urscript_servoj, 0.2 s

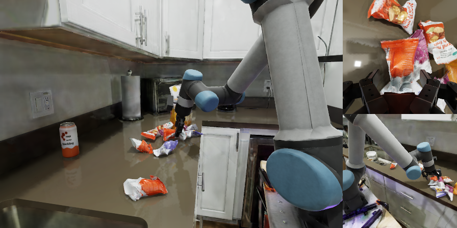R joints -223 -72 120 -163 -88 -65, 523 -300 53, 32 -26 -91, 32 -88 36, 70. Camera 237 513 321, 35 -91 -21, -93 -36 1
servoj([-3.8995, -1.2482, 2.0994, -2.8493, -1.5391, -1.1387])
rq_move(46)

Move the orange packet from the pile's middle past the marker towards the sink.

servoj([-3.8976, -1.2244, 2.0901, -2.8691, -1.5398, -1.1375])
rq_move(47)
